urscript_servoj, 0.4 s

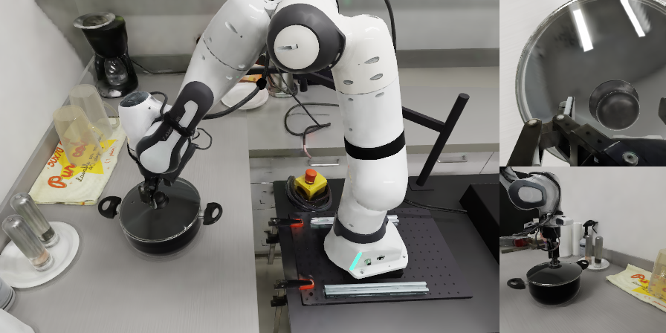R joints -18 20 1 -125 -2 146 6, 534 -155 155, -1 1 -100, 33 94 1, 88. Camera 299 528 929, -3 -72 -70, -100 4 0
servoj([-0.3125, 0.3470, 0.0246, -2.1902, -0.0311, 2.5440, 0.1128])
rq_move(0)

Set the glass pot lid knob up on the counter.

servoj([-0.2939, 0.3792, 0.0136, -2.1712, -0.0515, 2.5679, 0.1551])
rq_move(1)
